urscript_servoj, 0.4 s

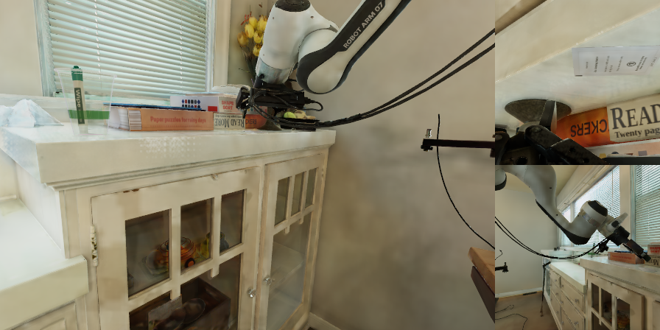R joints 25 28 -45 -108 -39 161 78, 723 -243 46, 43 -58 -69, 80 59 0, 88. Camera 396 509 63, 42 -89 -20, -90 -44 6
servoj([0.4315, 0.4822, -0.7806, -1.8777, -0.6800, 2.8111, 1.3670])
rq_move(0)

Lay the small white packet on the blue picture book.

servoj([0.4269, 0.4937, -0.7799, -1.8682, -0.6780, 2.8177, 1.3654])
